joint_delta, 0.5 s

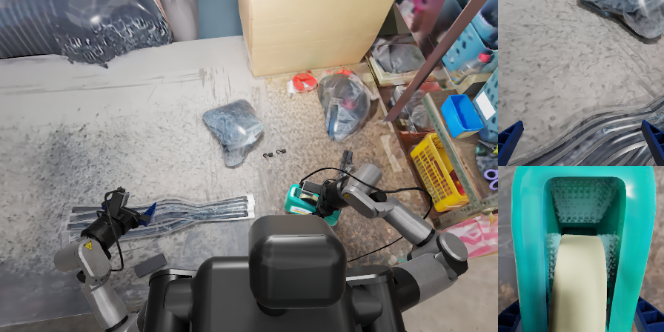R joints -27 -62 25 -120 109 -80 67, 329 -197 116, 12 31 -94, 93 -36 0, 79. L joints 13 29 48 -117 -102 -80 -46, 331 411 193, 74 -32 -59, -38 -92 3, 102. Camera -16 51 1218, 42 -1 -91, -2 -100 0

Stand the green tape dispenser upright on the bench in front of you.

R441558580581512526428459
